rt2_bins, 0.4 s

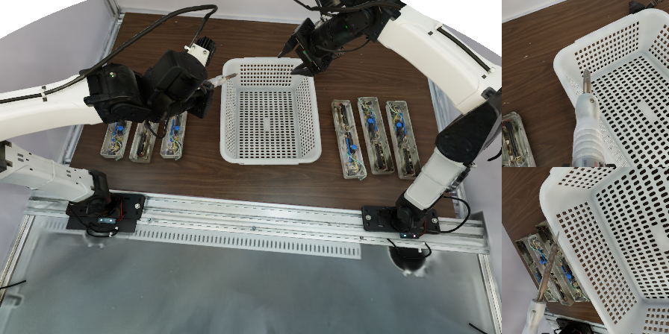R 299 -67 254, 19 56 -80, -42 -69 -59, 44. L 222 120 250, 74 -31 -60, -44 -89 -8, 19. Camera -201 4 776, 40 1 -92, 5 -100 1

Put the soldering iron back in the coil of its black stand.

0 128 128 128 128 128 128 130 135 83 115 109 116 145 255
